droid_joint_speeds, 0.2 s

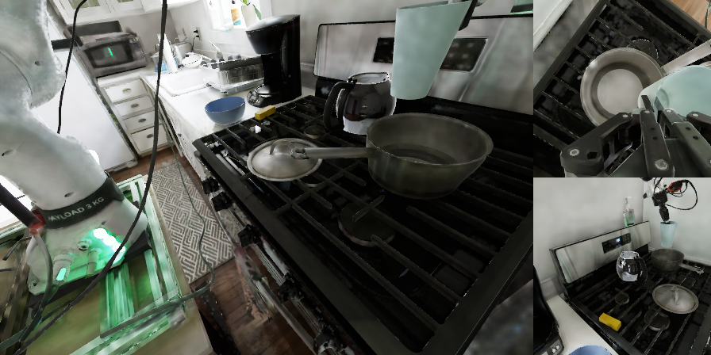R joints -23 40 3 -52 -15 76 -57, 592 -305 306, -35 -11 -93, -57 82 11, 5. Camera 157 -472 356, 36 70 -62, 83 -55 -13

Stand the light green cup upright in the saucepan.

[-0.07, 0.27, -0.05, 0.24, 0.00, 0.06, -0.10, 1.00]
